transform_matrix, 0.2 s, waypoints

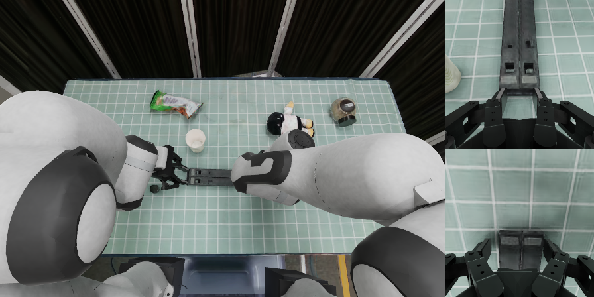R 380 -78 22, -1 17 -98, -100 -9 0, 70. L 356 183 29, 4 -57 -82, -100 -7 1, 36. Camera 142 31 859, 37 3 -93, 10 -100 1
right matrix: 0.084 -0.996 -0.015 0.380 -0.981 -0.085 0.175 -0.078 -0.175 0.000 -0.985 0.022; gripper: 0.070
left matrix: 0.061 -0.997 0.036 0.356 -0.817 -0.071 -0.573 0.183 0.574 0.005 -0.819 0.029; gripper: 0.036

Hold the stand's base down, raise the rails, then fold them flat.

right matrix: 0.082 -0.997 -0.010 0.379 -0.981 -0.082 0.174 -0.080 -0.174 -0.005 -0.985 0.024; gripper: 0.017
left matrix: 0.062 -0.997 0.037 0.355 -0.821 -0.072 -0.567 0.182 0.568 0.005 -0.823 0.028
